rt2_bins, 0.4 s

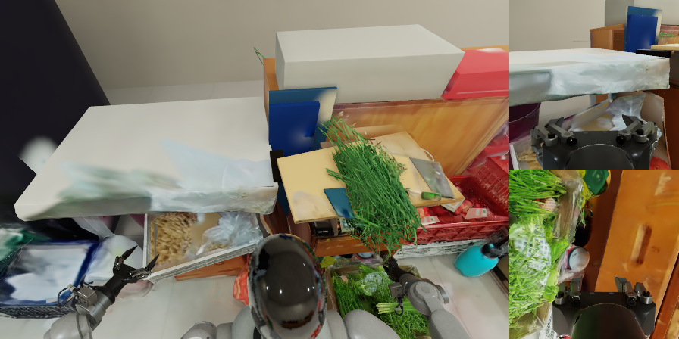R 313 -514 440, 72 -6 -69, 68 23 69, 55. L 307 446 695, 88 -40 -25, -41 -91 1, 97. Camera -117 50 1527, 69 -2 -72, -6 -100 -3

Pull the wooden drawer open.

0 147 83 180 185 126 65 109 128 128 128 128 128 128 0
